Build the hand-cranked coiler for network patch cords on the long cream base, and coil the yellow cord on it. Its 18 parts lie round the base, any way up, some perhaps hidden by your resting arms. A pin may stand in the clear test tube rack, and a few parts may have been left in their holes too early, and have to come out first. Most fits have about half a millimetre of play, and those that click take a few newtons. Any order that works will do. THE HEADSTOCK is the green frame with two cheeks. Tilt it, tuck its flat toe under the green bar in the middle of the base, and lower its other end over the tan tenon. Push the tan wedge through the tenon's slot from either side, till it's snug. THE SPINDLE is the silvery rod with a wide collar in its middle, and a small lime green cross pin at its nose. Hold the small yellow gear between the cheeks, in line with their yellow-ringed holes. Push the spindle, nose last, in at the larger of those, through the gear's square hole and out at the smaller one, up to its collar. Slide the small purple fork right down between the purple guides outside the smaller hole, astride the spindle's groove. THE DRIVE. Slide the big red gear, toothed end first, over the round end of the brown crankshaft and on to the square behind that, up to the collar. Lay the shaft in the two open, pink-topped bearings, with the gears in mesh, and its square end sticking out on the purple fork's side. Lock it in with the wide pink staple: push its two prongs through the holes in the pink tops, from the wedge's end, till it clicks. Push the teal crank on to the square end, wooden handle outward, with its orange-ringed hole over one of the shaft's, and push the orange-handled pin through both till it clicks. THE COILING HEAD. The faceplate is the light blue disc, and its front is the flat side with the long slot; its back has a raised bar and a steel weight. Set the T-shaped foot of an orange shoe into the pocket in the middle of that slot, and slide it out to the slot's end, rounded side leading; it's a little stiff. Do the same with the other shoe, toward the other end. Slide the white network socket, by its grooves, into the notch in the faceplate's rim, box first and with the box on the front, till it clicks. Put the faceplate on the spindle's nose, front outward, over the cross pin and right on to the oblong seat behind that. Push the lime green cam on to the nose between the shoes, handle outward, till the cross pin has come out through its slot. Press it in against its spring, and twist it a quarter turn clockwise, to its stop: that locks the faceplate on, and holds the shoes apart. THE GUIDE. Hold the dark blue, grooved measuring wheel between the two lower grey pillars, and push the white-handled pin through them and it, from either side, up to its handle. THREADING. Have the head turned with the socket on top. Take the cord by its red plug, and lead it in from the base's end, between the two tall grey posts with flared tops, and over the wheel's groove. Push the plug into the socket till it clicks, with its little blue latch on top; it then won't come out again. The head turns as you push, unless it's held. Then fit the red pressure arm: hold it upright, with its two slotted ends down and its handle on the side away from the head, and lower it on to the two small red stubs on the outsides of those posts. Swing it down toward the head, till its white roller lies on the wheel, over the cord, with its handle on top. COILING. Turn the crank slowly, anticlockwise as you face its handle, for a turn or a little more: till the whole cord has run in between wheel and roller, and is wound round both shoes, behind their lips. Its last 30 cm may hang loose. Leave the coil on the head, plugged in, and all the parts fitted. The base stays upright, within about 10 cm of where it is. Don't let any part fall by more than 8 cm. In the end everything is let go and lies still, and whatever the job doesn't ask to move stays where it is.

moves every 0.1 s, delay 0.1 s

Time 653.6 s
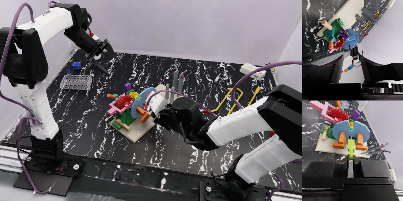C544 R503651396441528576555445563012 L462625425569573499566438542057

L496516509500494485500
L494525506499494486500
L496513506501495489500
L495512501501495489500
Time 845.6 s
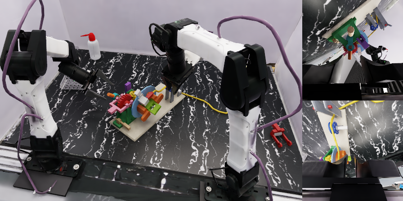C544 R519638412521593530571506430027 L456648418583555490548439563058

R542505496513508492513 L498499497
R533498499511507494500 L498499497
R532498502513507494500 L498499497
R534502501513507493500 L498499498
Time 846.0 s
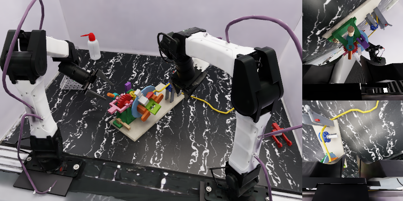C544 R529641409530589534568505427042 L456648418583555490548439562058

R543509495512508491500 L499499498
R548507494513509490500
R547505497514509490500
R546505498515509490500
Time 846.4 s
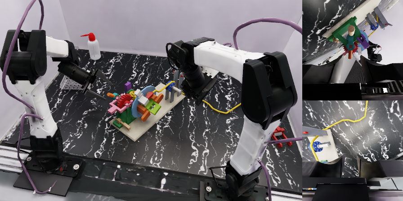C544 R541645406540584536564503423042 L456647418583555490548439563058

R546506498515509489500
R547507498514508489500
R546506498514508489500 L500502499
R547506498514507488500
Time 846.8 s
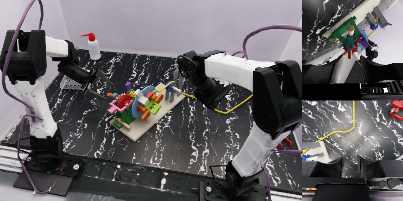C544 R556650403553575539556504417042 L456647418583555490548439562058

R547506498515507487500
R545506499514506487500
R546505499515507487500
R546504500515507487500
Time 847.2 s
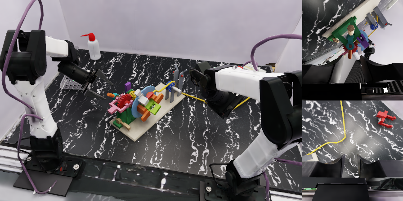C544 R568654400562567540551504414042 L456647417583555490548439562058

R546503499515507487500
R546503498513506486500
R545502498513506486500
R546503496512506486500
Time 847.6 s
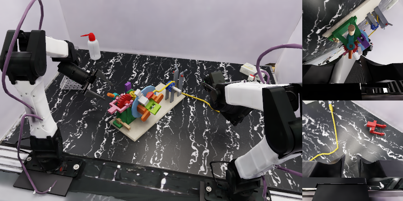C544 R581658397572557540545506411042 L456647417583555490548439563058

R532498499510504489500
R532497500511504489500
R533497500512504489500
R537501495512505488500
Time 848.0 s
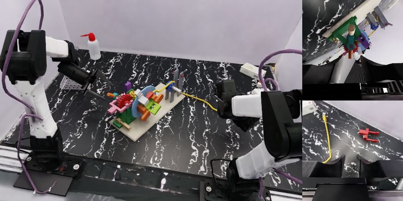C544 R592661395579548539541506409042 L456647417583555490548439563058

R533499495511505489500
R524496499509503491500
R518497500507502493500
R515501496505503495500
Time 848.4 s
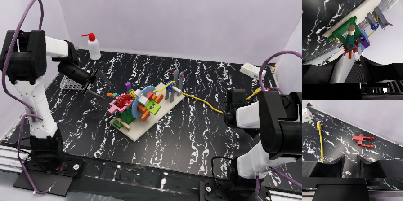C544 R601664392584539537537508407042 L456647417583555490548439563058

R513503493503502496500
R510503493503502497500
R509503494503502497500
R507504494502501497500
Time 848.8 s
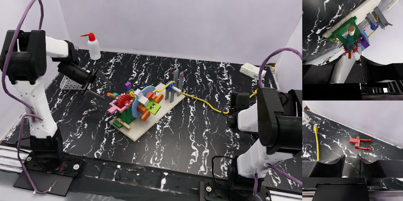C544 R605665391586537535535508407042 L456647417583555490548439563058

R507504494502501497500
R508504493502502498500
R506501495503501498500
R504500496503501498500
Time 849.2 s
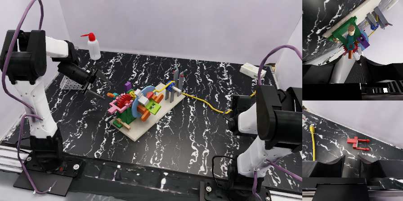C544 R606667389587536533533506406042 L456647417583555490548439563058

R502500497503500499500
R501500498
R501500497
R501500497
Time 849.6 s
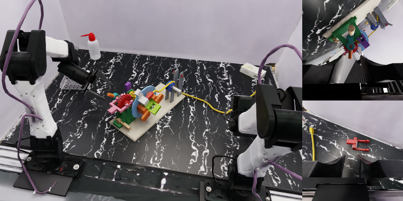C544 R607667389587536533533507406042 L456647417583555490548439563058

R501500497
hold
R500497502
R500497502
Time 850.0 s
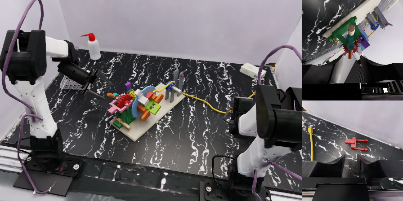C544 R607667388588535533533507406042 L456647417583555490548439563058

R499498501
hold
hold
hold
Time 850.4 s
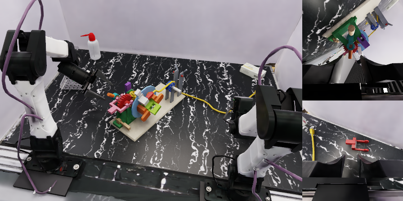C544 R607667389588534534533509406042 L456647417583555490548439563058

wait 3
R505503501498502500500
R511504501497504500500
R516506502496506501500
R518504505497507501500
